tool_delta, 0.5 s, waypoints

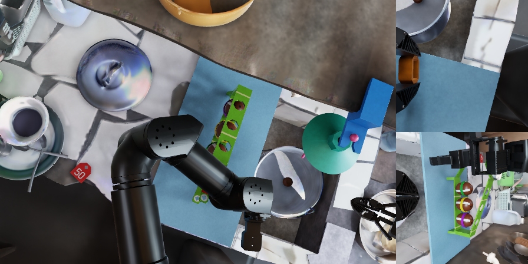R 530 926 -60, -77 49 41, 46 -4 89, 0. L 260 1127 -72, -1 100 -9, -99 0 10, 37. Camera 1380, 12 98 13, 99 -12 0

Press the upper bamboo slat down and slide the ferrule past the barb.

R571526662524531502500 L500500500500500500463
